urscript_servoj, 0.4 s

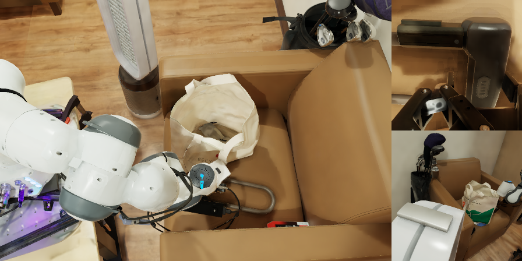R joints -45 77 18 -103 -51 174 -55, 504 -117 -198, 11 20 -97, -89 45 -1, 61. Camera 360 -536 1112, 12 45 -89, 96 -28 -1
servoj([-0.7909, 1.3385, 0.3063, -1.8034, -0.8831, 3.0410, -0.9547])
rq_move(77)

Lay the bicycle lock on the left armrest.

servoj([-0.7933, 1.3363, 0.3061, -1.8088, -0.8788, 3.0419, -0.9526])
rq_move(214)
